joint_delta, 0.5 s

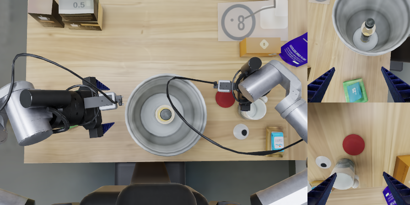R joints -89 -83 93 -98 -93 71 -138, 376 -377 154, 0 -8 -100, 100 -9 1, 103. L joints -89 88 -53 -121 122 71 112, 308 106 362, 7 -51 -86, -99 -14 0, 102. Camera 278 -12 1111, 5 -2 -100, -1 -100 2

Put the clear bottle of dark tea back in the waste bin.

R500500500500500500500501 L516540506507518504527501
